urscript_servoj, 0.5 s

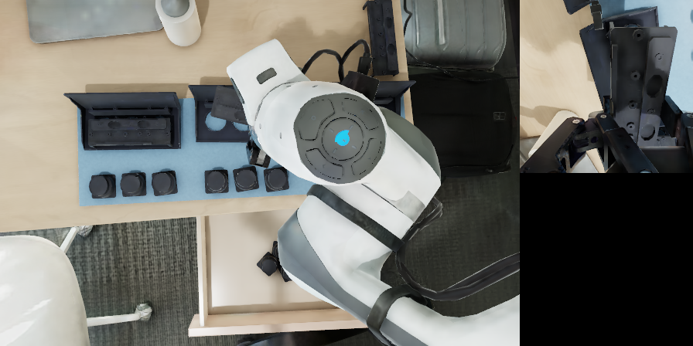R joints -21 35 32 -114 -43 158 -21, 656 141 147, 29 7 -95, -86 45 -23, 49. Camera 525 199 793, 6 -6 -100, -24 -97 4
servoj([-0.3733, 0.6128, 0.5582, -1.9943, -0.7592, 2.7649, -0.3609])
rq_move(114)

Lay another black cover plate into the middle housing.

servoj([-0.3536, 0.6409, 0.5510, -2.0336, -0.8926, 2.8329, -0.4592])
rq_move(230)
